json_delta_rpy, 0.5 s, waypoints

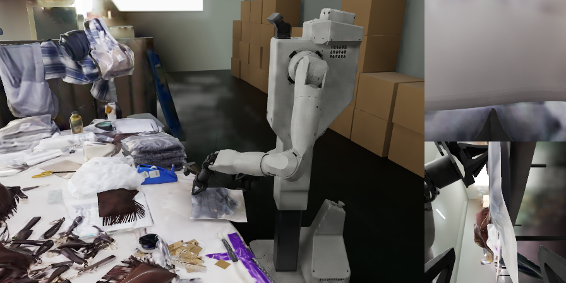R 298 18 21, 64 77 1, 0 1 -100, 80. L 524 136 38, 50 -1 -87, -3 -100 0, 0. Base. Camera 442 1836 940, -1 -94 -34, -100 1 0

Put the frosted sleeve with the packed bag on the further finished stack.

{"right": {"position": {"x": -0.3, "y": 0.1, "z": -0.2}, "rotation": {"roll": 0.0, "pitch": 0.0, "yaw": 0.1}}, "left": {"position": {"x": -17.2, "y": -3.8, "z": -5.0}, "rotation": {"roll": 0.4, "pitch": 1.0, "yaw": -0.2}}}
